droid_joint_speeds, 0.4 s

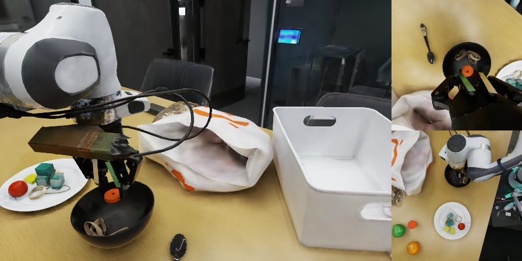R joints 8 -18 -11 -146 -5 129 -8, 422 -18 103, -1 1 -100, -16 99 1, 35. Camera 109 -335 447, 82 34 -45, 37 -93 -3

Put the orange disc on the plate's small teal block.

[-0.01, 0.00, 0.01, 0.00, 0.00, 0.00, 0.00, 0.99]
